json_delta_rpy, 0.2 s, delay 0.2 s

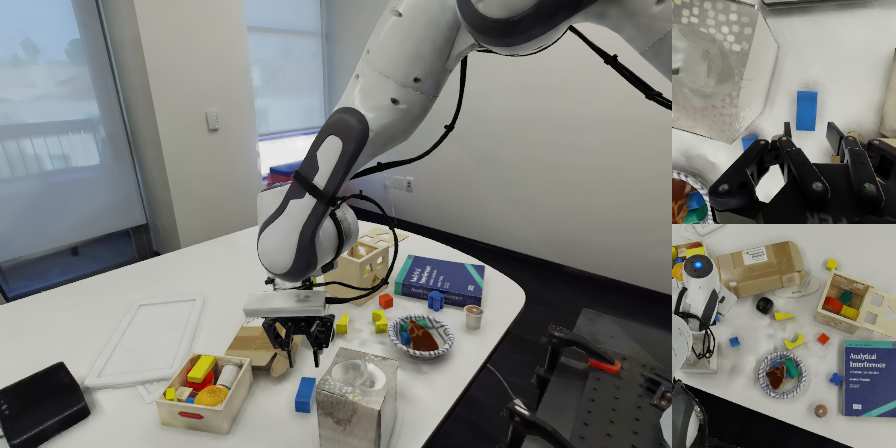R 579 121 89, -16 5 -99, 84 53 -10, 46. Camera 153 509 597, 61 -71 -36, -76 -64 -3

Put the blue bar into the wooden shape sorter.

{"arm": {"position": {"x": -2.2, "y": 2.5, "z": -19.2}, "rotation": {"roll": -0.8, "pitch": -0.5, "yaw": -0.1}, "grip": 0.57}}
